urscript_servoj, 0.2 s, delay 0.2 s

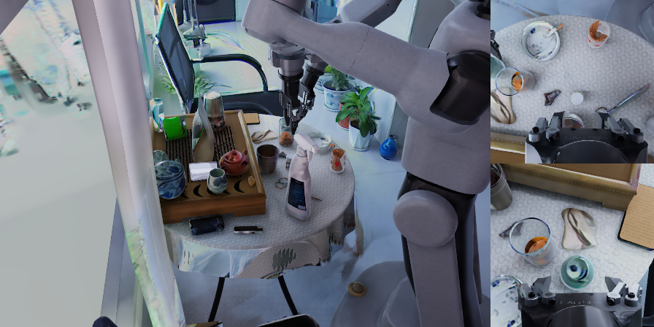R joints -136 -49 66 81 80 -15 -26, 557 -210 58, 22 36 -91, 87 -49 1, 81. L joints 129 72 -88 -94 -36 23 55, 443 -4 161, -1 -9 -100, -79 61 -5, 46. Camera -102 963 867, 47 -64 -61, -81 -59 -1
servoj([-2.3677, -0.8532, 1.1600, 1.4054, 1.3898, -0.2660, -0.4578]) # right
rq_move(51) # right
servoj([2.2476, 1.2570, -1.5274, -1.6406, -0.6284, 0.4039, 0.9623]) # left
rq_move(140) # left

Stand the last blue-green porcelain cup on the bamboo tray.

servoj([-2.4213, -0.8864, 1.1732, 1.3667, 1.4036, -0.2500, -0.4398]) # right
rq_move(54) # right
rq_move(136) # left
